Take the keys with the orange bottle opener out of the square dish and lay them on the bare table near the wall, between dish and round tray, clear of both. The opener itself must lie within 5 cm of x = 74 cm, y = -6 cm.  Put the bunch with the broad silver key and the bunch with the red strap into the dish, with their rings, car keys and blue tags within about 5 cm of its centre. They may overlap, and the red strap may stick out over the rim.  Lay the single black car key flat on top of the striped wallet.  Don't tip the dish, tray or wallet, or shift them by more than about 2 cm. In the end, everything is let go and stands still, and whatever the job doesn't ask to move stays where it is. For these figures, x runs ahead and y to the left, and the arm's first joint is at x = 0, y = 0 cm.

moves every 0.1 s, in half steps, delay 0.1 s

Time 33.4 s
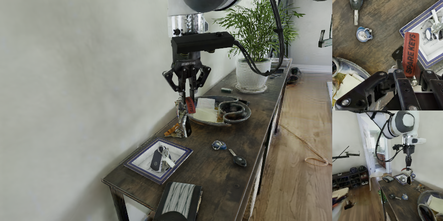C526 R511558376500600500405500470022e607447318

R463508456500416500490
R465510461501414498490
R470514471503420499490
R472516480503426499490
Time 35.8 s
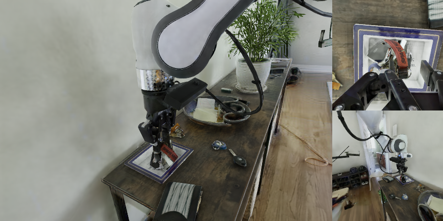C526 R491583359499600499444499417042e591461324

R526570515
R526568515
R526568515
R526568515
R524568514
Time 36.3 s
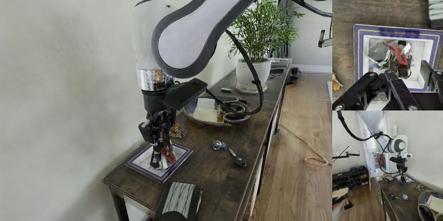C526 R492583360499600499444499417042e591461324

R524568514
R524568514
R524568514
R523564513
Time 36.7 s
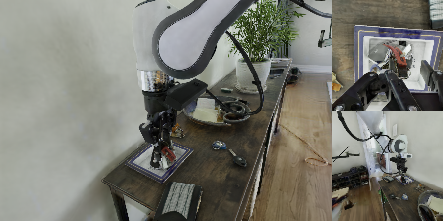C526 R492583360499600499444499417042e591461324

R523564513
R523564513
R523562513
R523562513
R523562513
R523562513
R523562513
R523562513
R523562513
R500500500500500500500
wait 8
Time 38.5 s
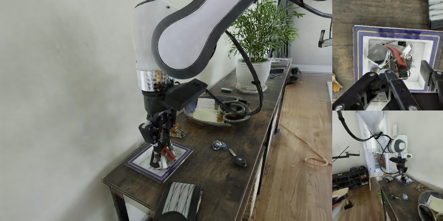C526 R492583359499600499444499417042e591461324

R501504503
R502504501
R502504501
R502504501
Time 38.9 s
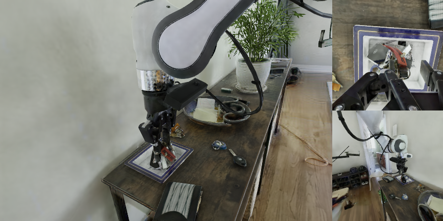C526 R492583360499600499444499417042e592461324

R491504500
R480506498
R470506499
R462504499
R455504498
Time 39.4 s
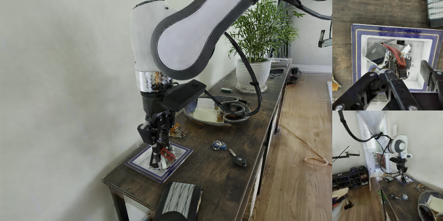C526 R490584359499600499444499417042e591462325

R454504497
R461502496
R471500498
R480498498
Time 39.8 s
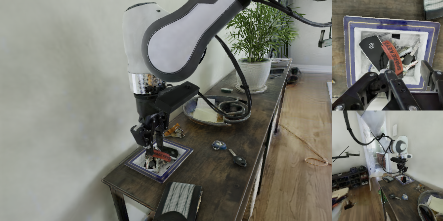C526 R486585359499600499444498417042e588465325

R487496499
R488496498
R488496498
R489496499
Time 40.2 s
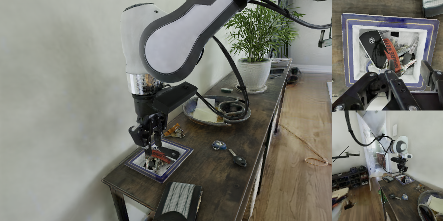C526 R485585359499600499444498417042e588466326

R493498500
hold
R501502503
hold
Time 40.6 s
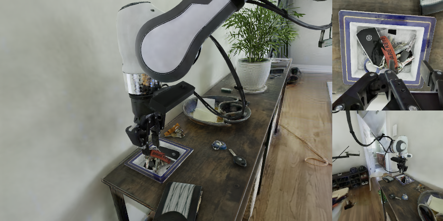C526 R484584359499600499444499417042e587467325

hold
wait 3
R503476499
R505452499
R552438498500508500500
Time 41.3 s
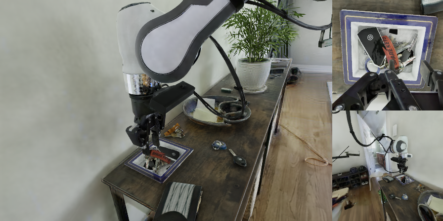C526 R484584359499600500444499417042e587466325

R601432496498516499500
R654450493498526499500
R690472494498532499500
R708490490500534500500
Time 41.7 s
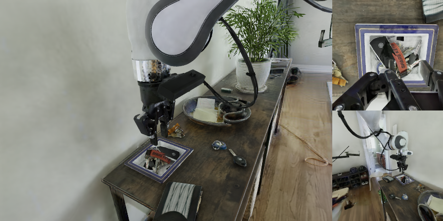C526 R493577361500600499437500422042e593459322

R713500486500532500500
R713504481502530501506
R708502478501528503506
R687506480502526504506
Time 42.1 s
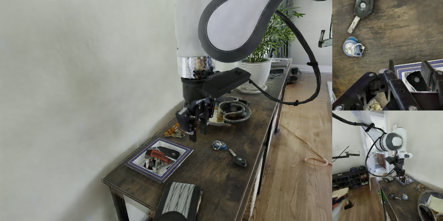C526 R521579362502600499426501433046e606447317

R663508480502524504500
R621532482502516504500
R583554483502510504500
R549568487502504504500
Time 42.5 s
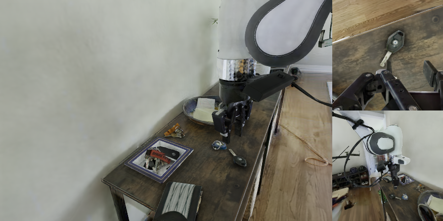C526 R542582361503600499419501442050e615441312

R527576490
R514572496
R508568498
R505562499
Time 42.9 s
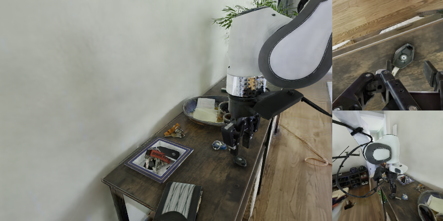C526 R546592359502600499418501443050e613443315

R503554499
R500536500
R498520499
R496508500
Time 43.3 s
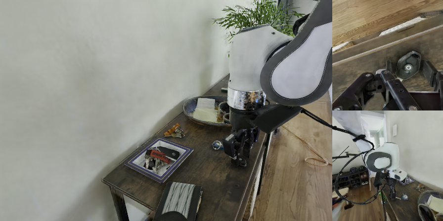C526 R547600359502600498418501443050e610446320

R497502501
hold
hold
hold
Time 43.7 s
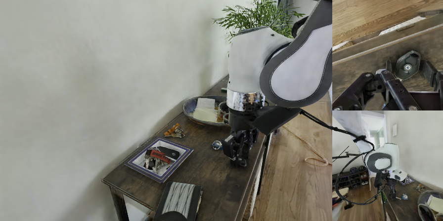C526 R546600359502600499418501443050e609447320

hold
R504502498
R504502498
hold
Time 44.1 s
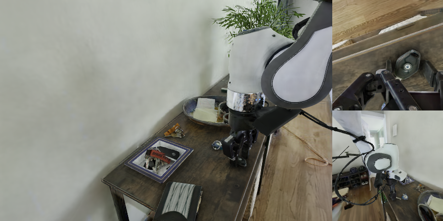C526 R546600359501600500418501443050e609447320

hold
hold
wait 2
R500498500500500500460
R500498500500500500460
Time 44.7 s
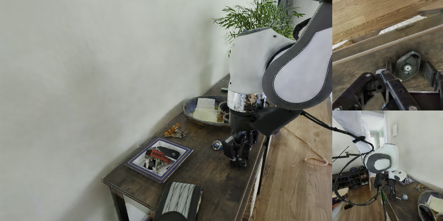C526 R547601359501600500418501443049e609447320

R500498500500500500460
R500498500500500500462
R500498500500500500466
R500498500500500500466
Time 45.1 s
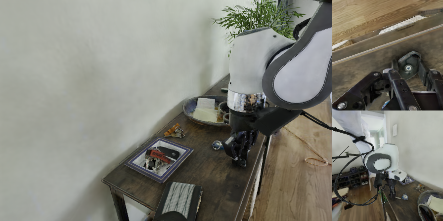C526 R547601359501600500418501443034e609447320

R500478500500500500466
R500458500
R492426491500504500490
R484398479
R455392446498512499490
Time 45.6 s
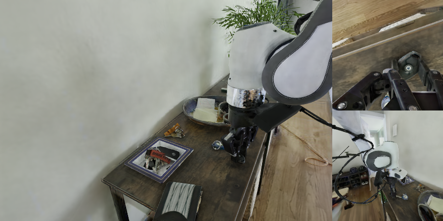C526 R545596360500600501418501443034e611445318

R427398419497518501490
R401430395496524500490
R385460379494526499490
R375482376495526497490
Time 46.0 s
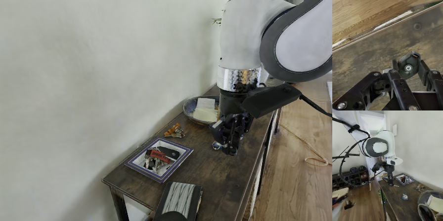C526 R535583350499600502413500450034e614441309

R373496379495526497490
R374504389495528497490
R376510399496528495490
R393528421496522495490
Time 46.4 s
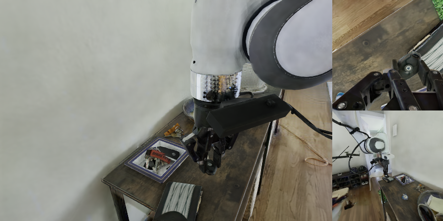C526 R517580331498600501407499462034e608443306

R410544439496514495490
R441558466496508495490
R463566488497504494490
R478562501498502496490
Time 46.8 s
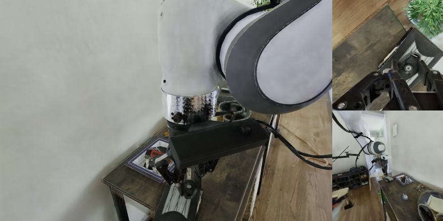C526 R506585321499600501405499469034e600448307

R482556503
R486536501
R486520497
R490504494498500499514
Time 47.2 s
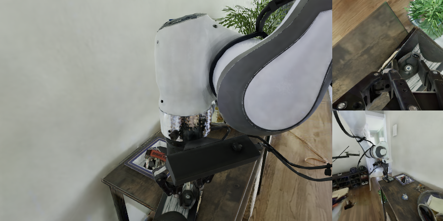C526 R505592322500600500405500470034e595451310

R491498492501500498514
R492496493501500498514
R492498493499500497509
R496498495
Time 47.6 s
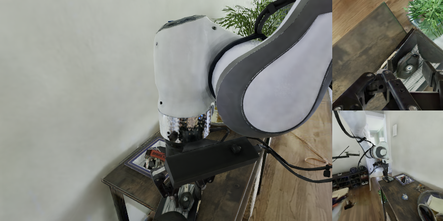C526 R504592322500600500405500470048e595452310

R496498495
R498500496
R498500496
R498500496
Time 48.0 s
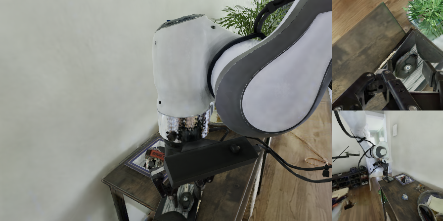C526 R504592322500600500405500470048e594452310

R499502497
R499504497
R499504497
R499504497
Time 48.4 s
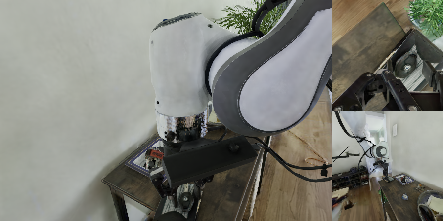C526 R504592322501600500405501470048e594452310

hold
hold
hold
hold
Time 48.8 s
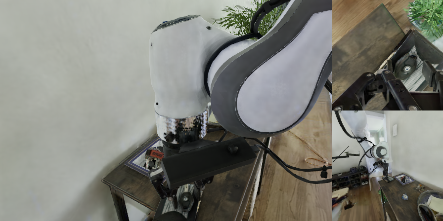C526 R504592321501600499404501471048e594452310

R500476500
R500456500
R501410505502490501500
R504370509502480504500
R506356533506464506511
R512360560509452508511
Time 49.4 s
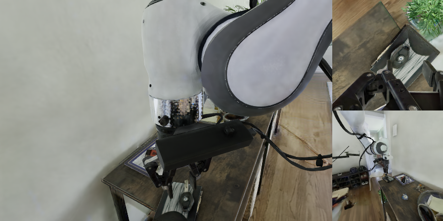C526 R501582322500600500406500466049e598449308

R515372591510444506521
R516382613510440506513
R510392619510440506524
R507396617510440506515
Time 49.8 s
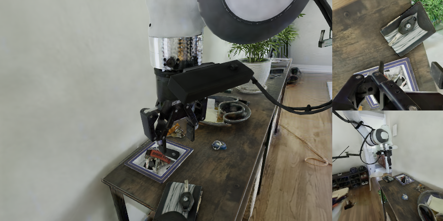C526 R501563336496600505418499443070e607443306

R507418589507452504517
R505436563505462503510
R504462532503474502500
R506480513502484501500
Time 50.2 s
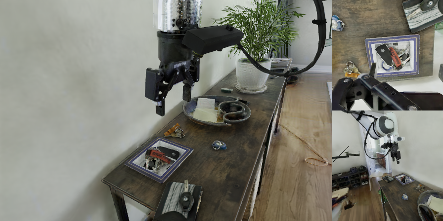C526 R501551350492599507433500426089e611441306

R508490502500490500500
R509494500500494500500
R509494500
R508494502
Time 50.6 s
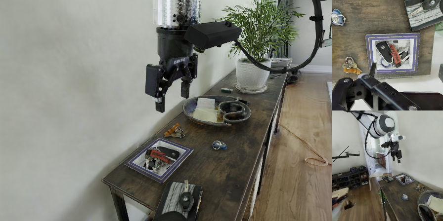C526 R501550351491599507436500424089e611441307

R510494503
R510494503
R509496500
R506498497
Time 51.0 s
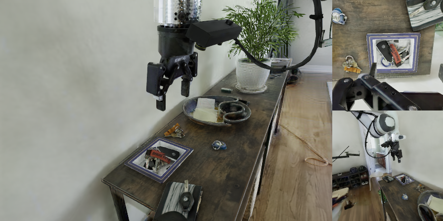C526 R501549352491599507437500423089e612441307

R505502496
R504502498
hold
hold
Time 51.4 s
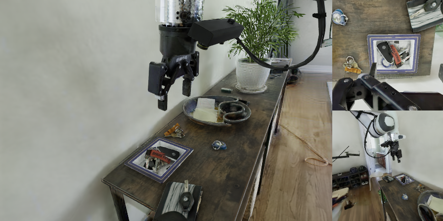C526 R502549351491599507437500422089e612441306

hold
hold
hold
hold
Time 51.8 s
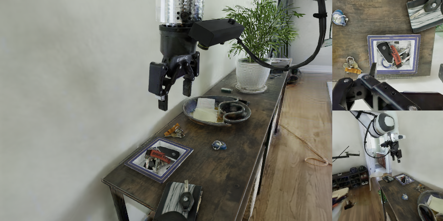C526 R502549351491599507437500422089e612441306

hold
hold
hold
hold
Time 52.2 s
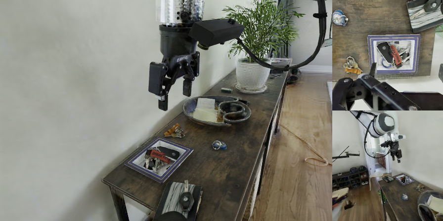C526 R502549351491599507437500422089e612441306

hold
hold
hold
hold
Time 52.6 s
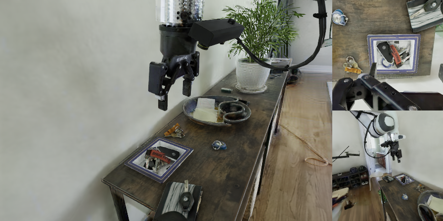C526 R502549351491599507437500422089e612441306

done
